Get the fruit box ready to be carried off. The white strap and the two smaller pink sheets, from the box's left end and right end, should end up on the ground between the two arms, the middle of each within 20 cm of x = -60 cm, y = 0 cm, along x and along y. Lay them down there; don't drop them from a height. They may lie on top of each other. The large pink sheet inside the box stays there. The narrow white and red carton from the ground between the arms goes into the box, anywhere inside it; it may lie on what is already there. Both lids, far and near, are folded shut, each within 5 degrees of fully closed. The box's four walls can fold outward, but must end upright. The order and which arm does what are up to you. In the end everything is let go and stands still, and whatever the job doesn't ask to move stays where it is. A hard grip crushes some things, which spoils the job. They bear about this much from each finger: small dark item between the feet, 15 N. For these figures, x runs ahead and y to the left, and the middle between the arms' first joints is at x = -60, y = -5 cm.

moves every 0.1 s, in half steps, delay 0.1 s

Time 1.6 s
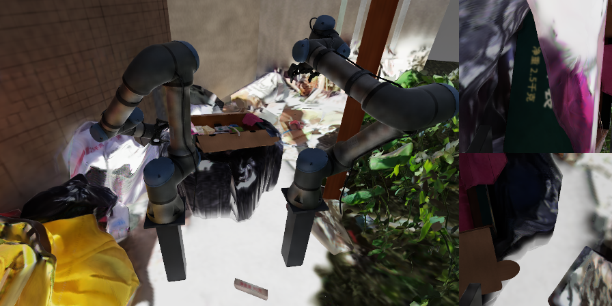C531 R589585561493587549599501512088 L424653557569544558536410526075

hold
hold
L516506515
L533510529
L550516540500498500500
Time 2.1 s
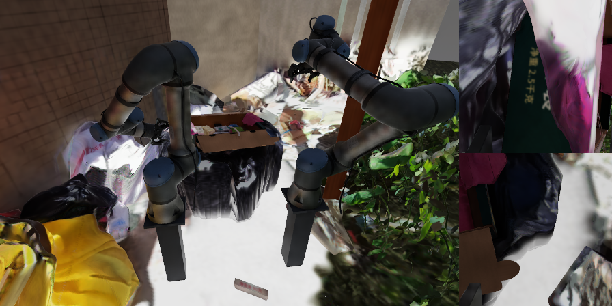C531 R589585561493587549599501512088 L426653560569544558536410525075

L550516540
L553516540
L553516540
L548514536
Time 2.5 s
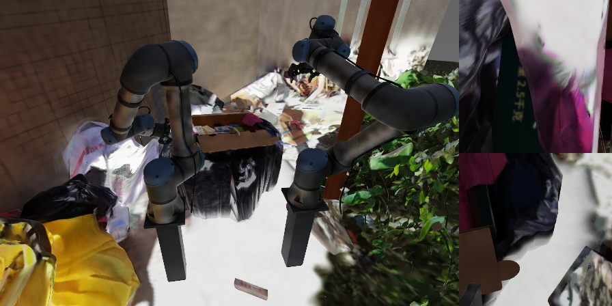C531 R589585561493587549599501512088 L435656567568544559536410525075

L543514533
L526508520
L513506507
hold
